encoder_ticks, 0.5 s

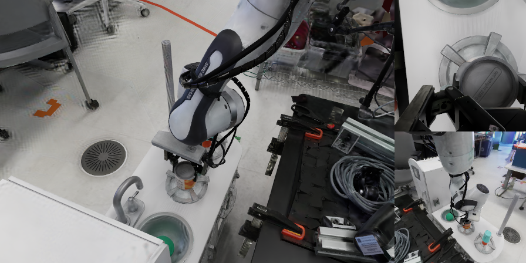R joints -14 70 10 -97 15 163 67, 580 -5 63, 0 26 -97, 100 -3 0, 65. Camera 345 430 813, 27 -60 -75, -91 -41 0
1886,2840,2162,949,2218,3904,2811,65

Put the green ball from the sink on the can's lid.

1900,2845,2164,951,2221,3912,2822,87
